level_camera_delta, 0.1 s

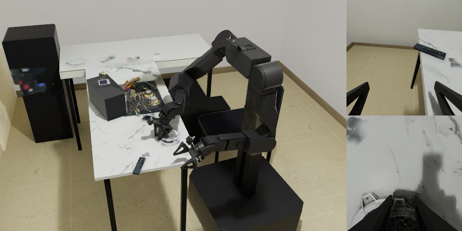R -84 1193 1537, -38 91 -19, -48 -1 88, 35. L 29 1138 1280, -88 35 -31, -34 -2 94, 99. Camera 1213, 0 56 83, 100 0 0

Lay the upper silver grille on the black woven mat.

R503501496499500499501 L501501498
